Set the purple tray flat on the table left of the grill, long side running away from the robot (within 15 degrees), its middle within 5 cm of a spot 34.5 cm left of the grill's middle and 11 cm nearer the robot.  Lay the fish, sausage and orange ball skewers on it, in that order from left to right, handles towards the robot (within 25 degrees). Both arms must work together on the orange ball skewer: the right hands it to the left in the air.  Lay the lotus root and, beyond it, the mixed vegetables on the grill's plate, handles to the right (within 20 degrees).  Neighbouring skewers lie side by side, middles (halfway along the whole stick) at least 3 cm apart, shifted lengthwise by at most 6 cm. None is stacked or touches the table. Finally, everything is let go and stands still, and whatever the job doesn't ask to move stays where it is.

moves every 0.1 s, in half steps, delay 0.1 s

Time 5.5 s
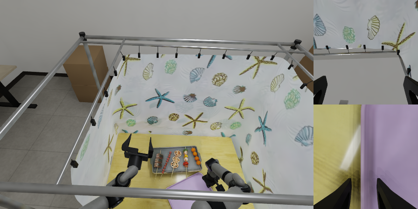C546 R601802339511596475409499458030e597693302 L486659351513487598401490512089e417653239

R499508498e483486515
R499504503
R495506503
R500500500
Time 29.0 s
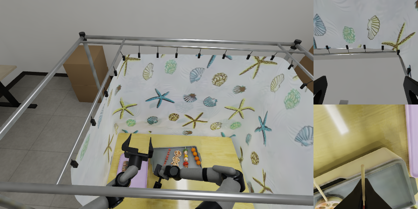C546 R514777351494597524408486535001e588681309 L486659351513487598401490512089e417653239

hold
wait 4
R467500492500496500500
R435500486500490500500
R389500476499482503500
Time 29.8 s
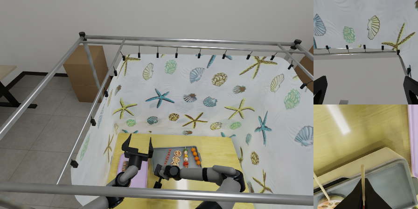C546 R513777350496597523407487535001e587682310 L486659351513487598401490512089e417653239

R365502470499476503500
R357520472499476503500
R359534476499476503500
R367556478498476501500
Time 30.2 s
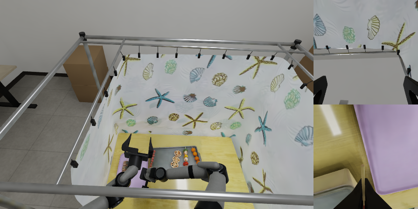C546 R486780345491597521403487520001e571691320 L486659351513487598401490512089e417653239

R371566476499474503500
R392574477499478503500
R408576476499482503500
R446562484499490503500
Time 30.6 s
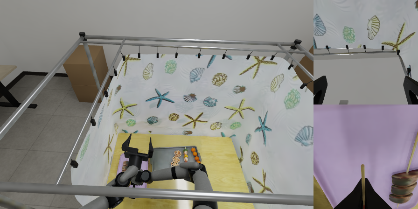C546 R467794343489597520401488506001e555702324 L486659351513487598401490512089e417653239

R470540490
R487524494
R493520500
R492514495
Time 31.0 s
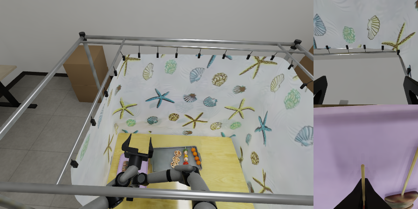C546 R464800342488597519401487505001e550708323 L486659351513487598401490512089e417653239

R491510496
R492506498
R492504498
R492502498501498502514
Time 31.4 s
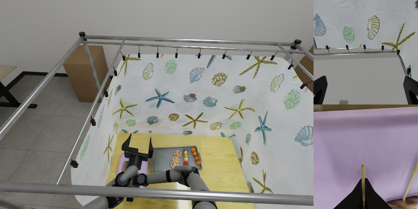C546 R464801342488597519401487505001e549708323 L486659351513487598401490512089e417653239

R493502497501498502513
R493502497501498502510
R493502497
R495502499
